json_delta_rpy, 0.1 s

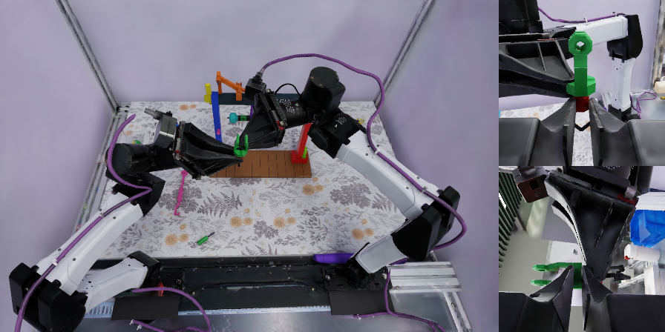R 160 35 467, -32 95 3, 12 8 -99, 10. L 141 49 449, -9 -94 34, -99 5 -13, 14. Camera -199 42 899, 57 -4 -82, -3 -100 2

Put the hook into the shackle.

{"right": {"position": {"x": -0.6, "y": 0.2, "z": 0.3}, "rotation": {"roll": 0.1, "pitch": -0.2, "yaw": 0.3}, "grip": 0.00}, "left": {"position": {"x": -0.3, "y": -0.2, "z": 0.0}, "rotation": {"roll": 0.1, "pitch": -0.1, "yaw": 0.5}, "grip": 0.00}}
